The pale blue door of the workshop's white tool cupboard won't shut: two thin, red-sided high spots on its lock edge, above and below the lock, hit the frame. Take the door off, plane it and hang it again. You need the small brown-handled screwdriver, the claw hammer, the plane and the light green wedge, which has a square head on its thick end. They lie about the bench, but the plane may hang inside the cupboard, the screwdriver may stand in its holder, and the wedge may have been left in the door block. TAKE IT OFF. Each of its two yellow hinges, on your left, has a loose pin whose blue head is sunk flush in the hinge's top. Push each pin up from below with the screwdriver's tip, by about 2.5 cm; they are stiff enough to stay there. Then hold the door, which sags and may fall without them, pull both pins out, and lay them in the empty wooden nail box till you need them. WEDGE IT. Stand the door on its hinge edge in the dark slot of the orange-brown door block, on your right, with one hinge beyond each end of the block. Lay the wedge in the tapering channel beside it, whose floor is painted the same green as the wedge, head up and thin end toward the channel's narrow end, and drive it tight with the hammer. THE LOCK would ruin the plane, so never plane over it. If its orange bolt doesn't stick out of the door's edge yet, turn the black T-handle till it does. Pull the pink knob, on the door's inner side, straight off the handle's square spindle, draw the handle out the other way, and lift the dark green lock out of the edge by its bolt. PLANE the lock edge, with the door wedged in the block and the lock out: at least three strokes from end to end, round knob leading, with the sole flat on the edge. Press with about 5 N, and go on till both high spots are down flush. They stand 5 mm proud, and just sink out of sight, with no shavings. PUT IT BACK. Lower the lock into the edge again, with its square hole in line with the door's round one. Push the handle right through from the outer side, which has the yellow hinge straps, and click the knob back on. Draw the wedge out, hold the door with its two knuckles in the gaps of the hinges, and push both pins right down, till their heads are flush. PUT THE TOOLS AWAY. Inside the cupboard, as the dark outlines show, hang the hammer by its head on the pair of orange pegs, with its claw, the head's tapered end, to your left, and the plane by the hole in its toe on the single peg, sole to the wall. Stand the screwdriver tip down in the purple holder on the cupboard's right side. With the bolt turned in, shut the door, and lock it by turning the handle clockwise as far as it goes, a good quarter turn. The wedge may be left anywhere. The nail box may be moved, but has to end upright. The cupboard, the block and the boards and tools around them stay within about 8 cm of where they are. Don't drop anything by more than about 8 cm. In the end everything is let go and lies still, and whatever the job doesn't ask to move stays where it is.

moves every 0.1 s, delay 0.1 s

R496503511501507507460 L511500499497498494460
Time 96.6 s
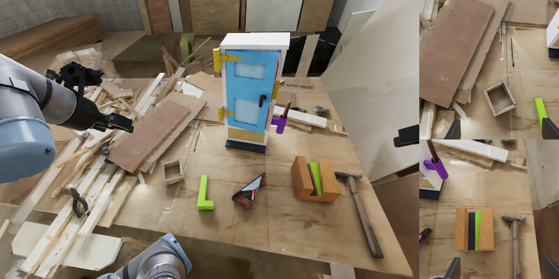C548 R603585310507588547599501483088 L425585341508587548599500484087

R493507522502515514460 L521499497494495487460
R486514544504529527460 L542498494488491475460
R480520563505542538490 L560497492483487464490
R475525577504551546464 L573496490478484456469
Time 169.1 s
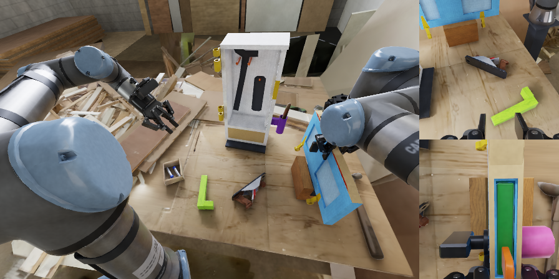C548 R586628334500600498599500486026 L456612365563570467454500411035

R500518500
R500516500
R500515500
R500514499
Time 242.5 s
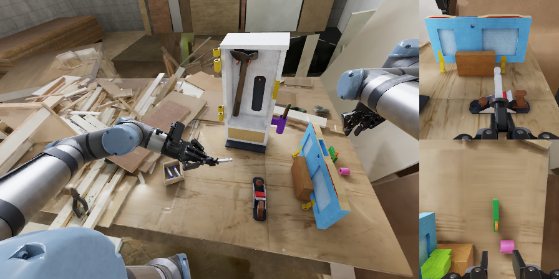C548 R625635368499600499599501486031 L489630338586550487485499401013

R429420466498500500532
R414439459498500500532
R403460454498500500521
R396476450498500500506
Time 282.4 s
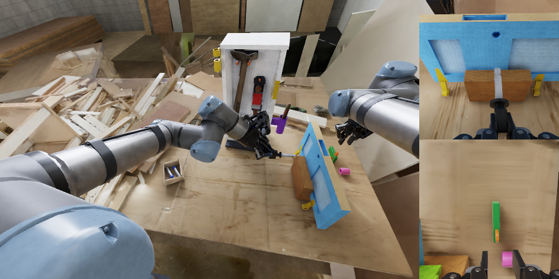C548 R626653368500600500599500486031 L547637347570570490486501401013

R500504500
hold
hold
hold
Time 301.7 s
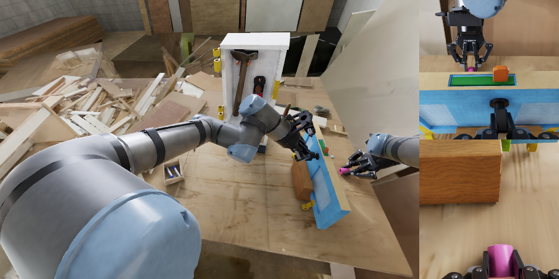C548 R630682351439579510516500599028 L578636342571570488484499401013

R490439493
R481429487
R472424482
R465423476
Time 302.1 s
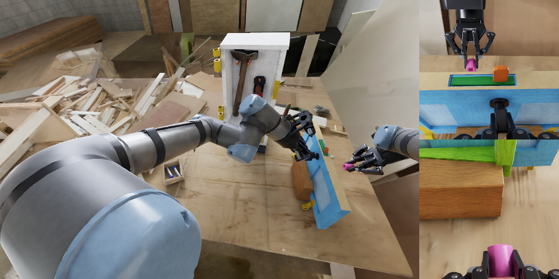C548 R628670350439579510517500599028 L578636342571570488484499401013

R460424472
R457424471
R455425470
R451436475
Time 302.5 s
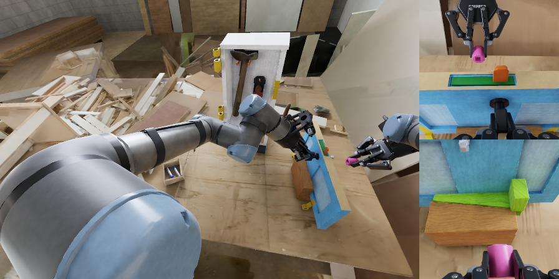C548 R619651344439579510517500599028 L578636342571570488484499401013

R447446481
R452464488
R457478494
R470488497
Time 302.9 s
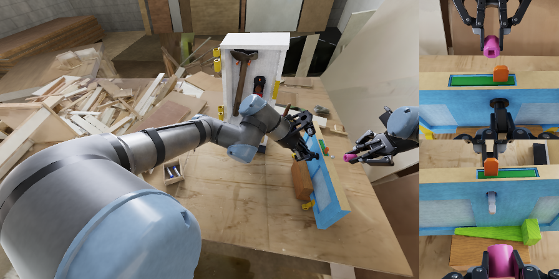C548 R608638339439579510517500599028 L578636342571570488484499401013

R481494499
R489497500
R494498500
R497499500
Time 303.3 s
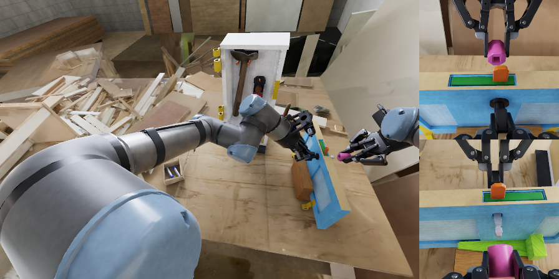C548 R602636339439579510517500599028 L578636342571570488484499401013

R498499500
hold
hold
hold
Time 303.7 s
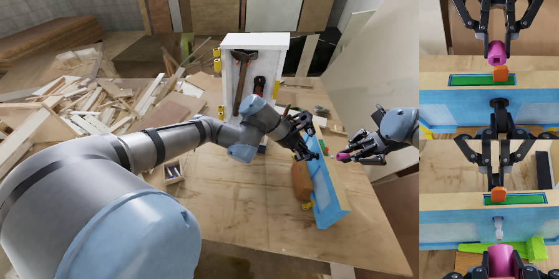C548 R601636339439579510516500599028 L578636342571570488484499401013

hold
R499501500
R497502501500499500490
R495503501
R494503501
R492503501
R490502502
R490501502
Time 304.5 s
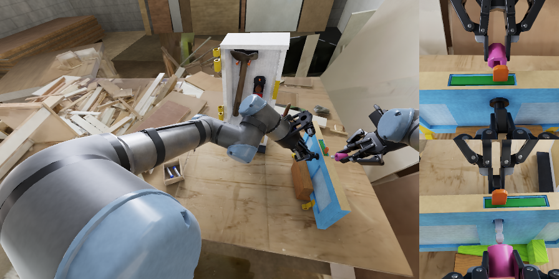C548 R600636339439579510516500599028 L578637342571570488484499401013

R490500502
R491500502
R491500501
R491500501
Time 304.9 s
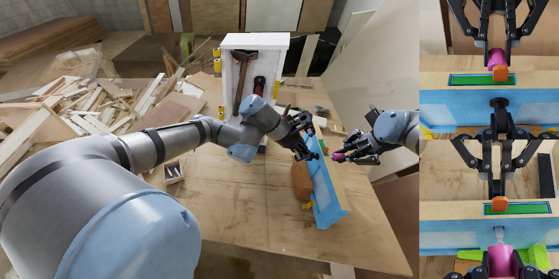C548 R598636340439579510516500599028 L578637342571570488484499401013

R492500501
R492500501
R493500501
R494500501
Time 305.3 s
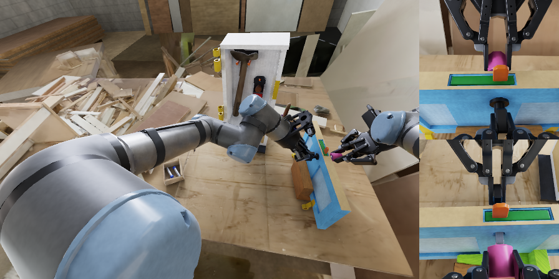C548 R596636340439579510516500599028 L578637342571570488484499401013

R494501501
R495501501
R495500501
R495500501
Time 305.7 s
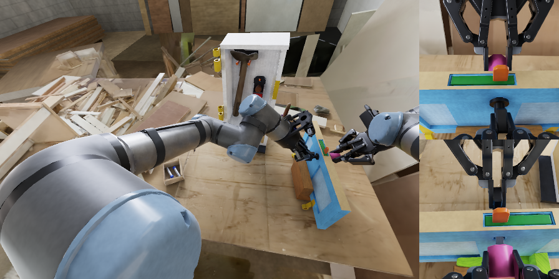C548 R594636340439579510516500599028 L578637342571570488484499401013

R496500501
R496500501
R496500501
R496500500
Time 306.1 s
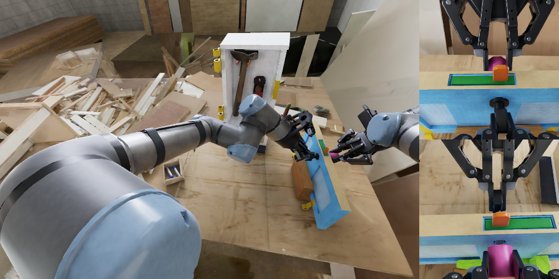C548 R593636340439579510516500599028 L578637342571570488484499401013

R495500500
R495500500
R496500501
R497500500
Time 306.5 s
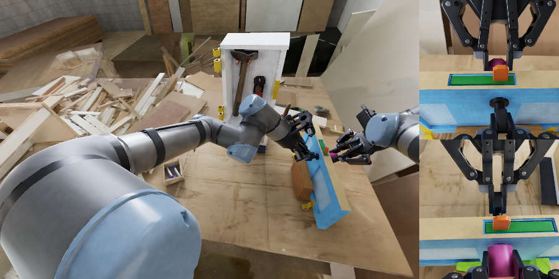C548 R592636340439579510516500599028 L578637342571570488484499401013

R498500500
hold
hold
hold
R499500500500499501517 L500499500500500500522
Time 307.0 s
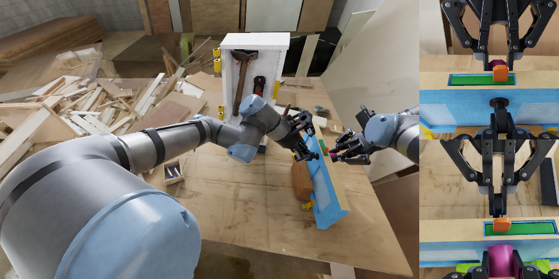C548 R592636340439579510516500599028 L578637342571570488484499401013

R499500500500500501517 L500499500500500500522
R499500500500500501517 L500499500500500500522
R500500500500500501517 L500499500500500500522
R506493499500500500516 L492491501500500500517
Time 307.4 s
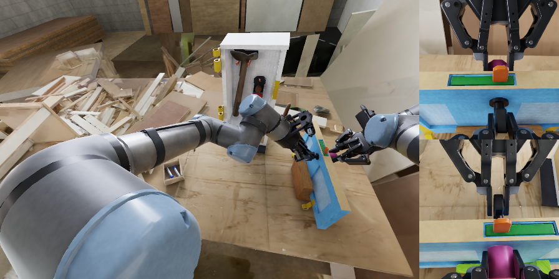C548 R592636340439578510516500599037 L578636342571570488484499401026

R513486498 L484484503
R527480503500500501500 L464475506498497502500
R539476508500500502500 L446469508496493504500
R539495520500500504500 L429476510491484508500
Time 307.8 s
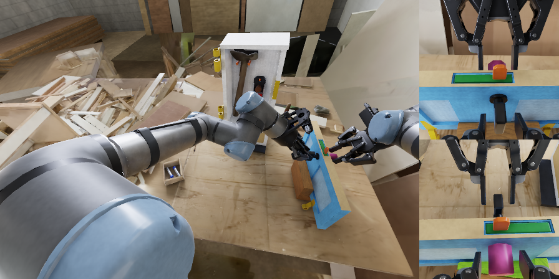C548 R594634340438578510515500599046 L574633343571570488485499401035

R535517530501500506500 L417486510487476512500
R528537538501500508500 L410498510483469516500
R523550542501500508500 L406507509480465519500
R518550539501500508500 L404513509479462520500
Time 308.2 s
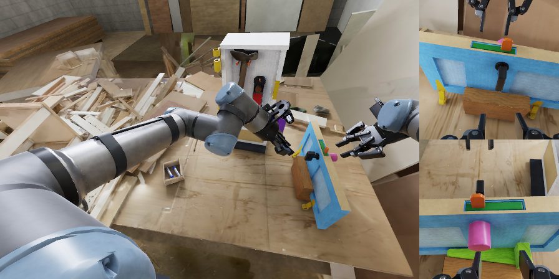C548 R602635346435575510515500599046 L556628345566575493502489401035

R515546535501500507500 L404516509478461520500
R511533524501500505500 L403517509480459520500
R507522516 L403518509481458519500
R505512509 L403518509483456518500
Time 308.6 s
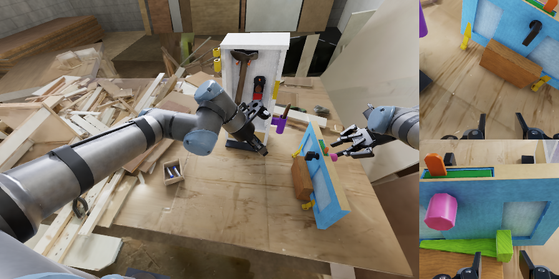C548 R606646355431571510515500599046 L533632348554584498536475410035

R503507505 L403518508485455518500
R502503502 L403518508487454517500
R502502501 L403517508488454517500
R502501501 L403517509489453516500
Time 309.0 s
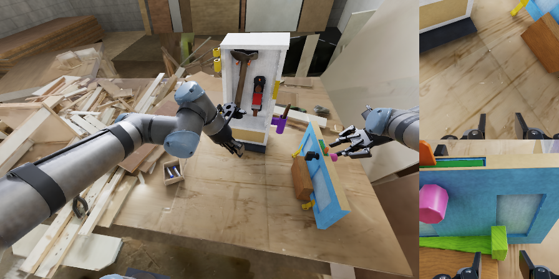C548 R606648356430570510515500599046 L510636350540592504570473434035

L402517509490453516500
L401517509493452515500
L399518509494451515500
L394518509497448514500
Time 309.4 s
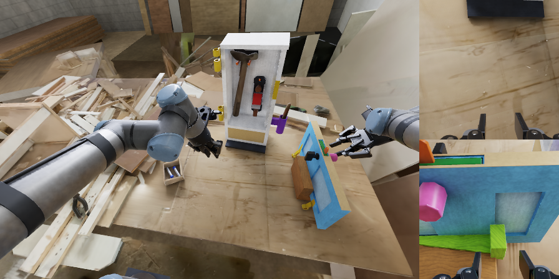C548 R607648356430570511515500599046 L487640352525596509592479468035

L389519510500445514500
L385521511502442514500
L383522511504441514500
L397537509504447513500
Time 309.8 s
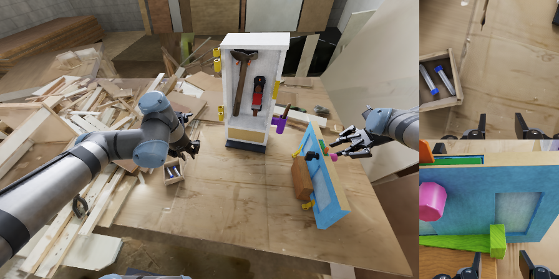C548 R607648357430570511515500599046 L461644355508599515599491512035

L411551507504455511500
L438556504502469508500
L461558502501480505500
L479543500501489503500
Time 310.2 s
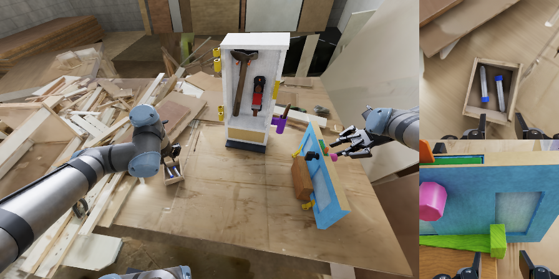C548 R607648356430570511515500599046 L439654357492598518588499548035

L490529500500495501500
L495517499
L498509500
L499505500
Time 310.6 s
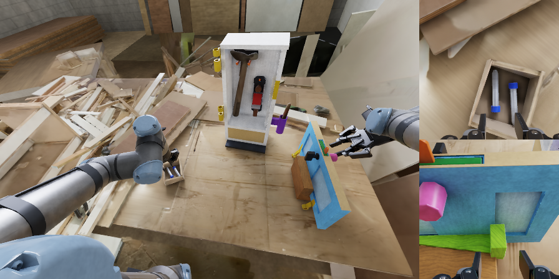C548 R607648356430570511515500599046 L435662357489598518584500554035

L499503500
L500502500
hold
hold
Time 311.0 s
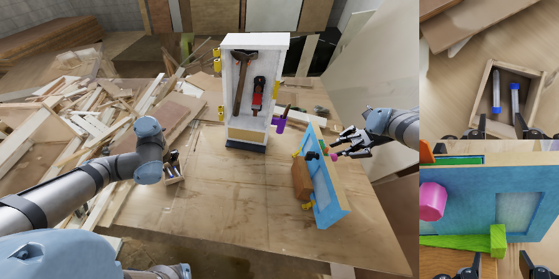C548 R607648356430570511515500599046 L435663357489598518584500554035

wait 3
R491508501
R483517503
R475525504
R469531505
R471530505
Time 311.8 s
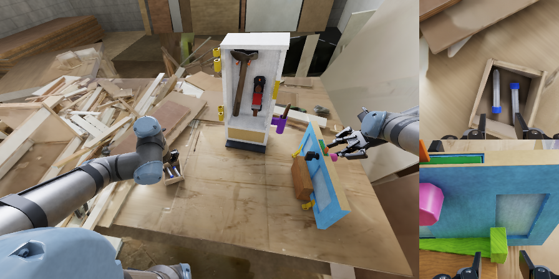C548 R604651357430571511515500599046 L435663357489598517584500554035

R474527504
R482520503
R488513501
R494508501500500500460
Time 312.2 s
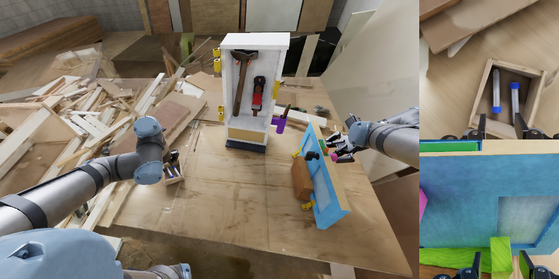C548 R597657358430571511515500599046 L435663357489598517584500554035

R497505500500500500460
R498503500500500500460
R499502500
R500502500500500500467
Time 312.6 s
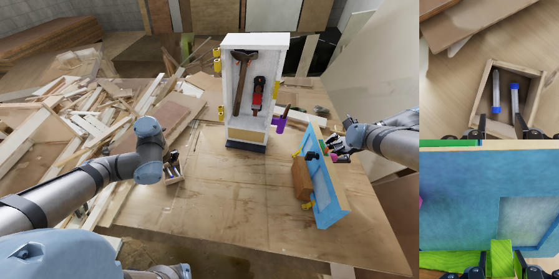C548 R596658358430571511515500599029 L435663357489598517584500554035

R500502499499500500478
R500501499499500500478
R500501499499500500478
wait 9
R500501502
R501501505
R502501510
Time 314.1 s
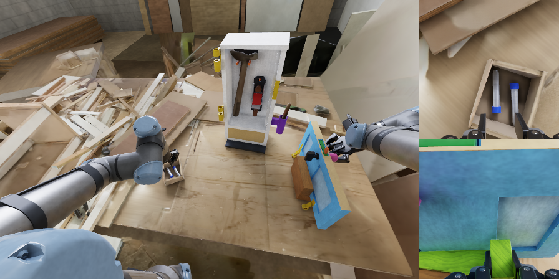C548 R596658358430571511515500599023 L435663357489598518584500554035

R504501515
R505498519
R505495522
R506482519
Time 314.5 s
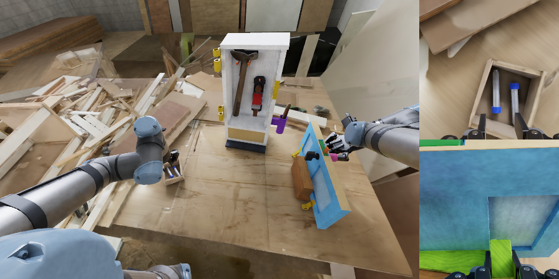C548 R597658361430571510515501599023 L435663357489598517584500554035

R505469515
R521466508
R537467502
R557476496
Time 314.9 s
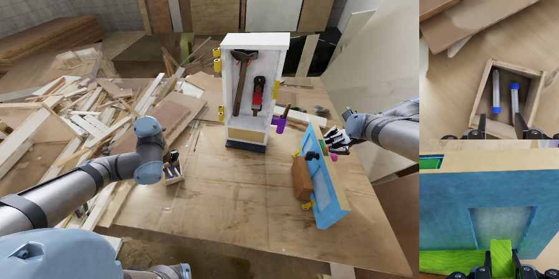C548 R598654364430570510515501599024 L435663357489598517584500554035

R573487492
R575510490
R574531489
R562548490
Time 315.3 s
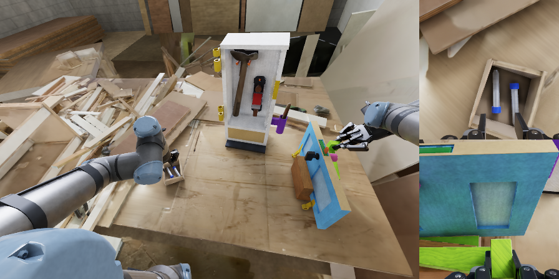C548 R613651363430571510515501599023 L435663357489598517584500554035

R551560492
R535558494
R522553497
R513542498
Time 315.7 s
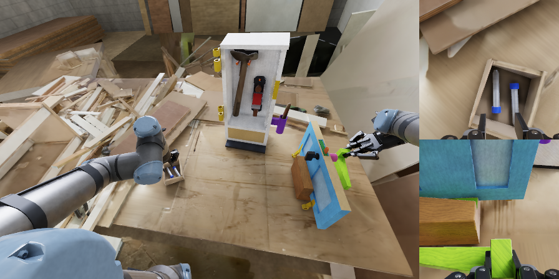C548 R626663362430571510515501599023 L435663357489598517584500554035

R507533498
R504522499
R503513499
R502507499501500500520
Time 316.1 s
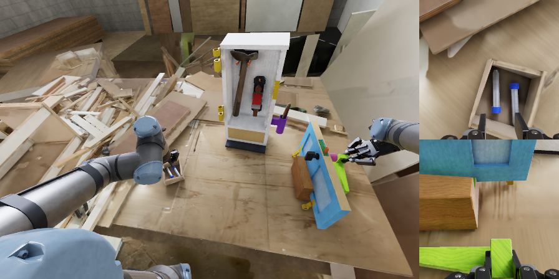C548 R628672361430571510515501599023 L435663357489598517584500554035

R502503499501500500520
R502501499501500500520
R502500500500500500520
R501499500500500500516
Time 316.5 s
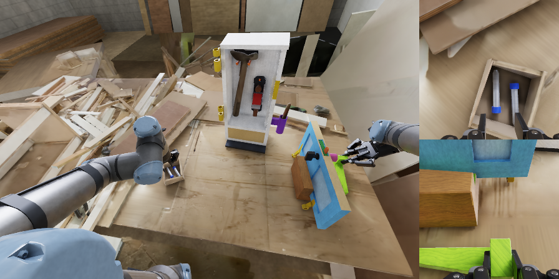C548 R628673361430571511515500599034 L435663357489598517584500554035

hold
hold
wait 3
R506493499
R513487498
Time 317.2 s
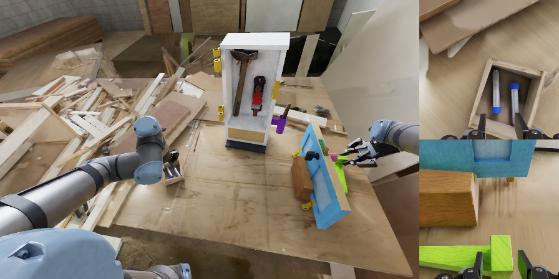C548 R628673361430570511515500599042 L435663357489598517584500554035

R522472497499503499500
R530458495498505498500
R527439496493515495508
R522425497489523492508
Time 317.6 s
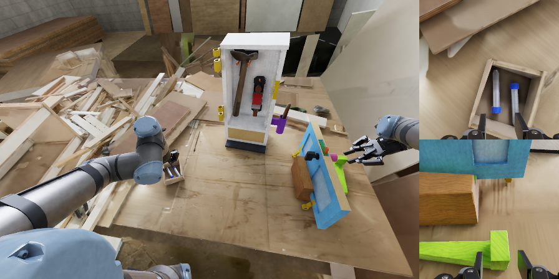C548 R633668360431571511517501599042 L435663357489598517584500554035

R515414498485532489508
R509408499483537487508
R502406498481542485500
R496405497480544485500
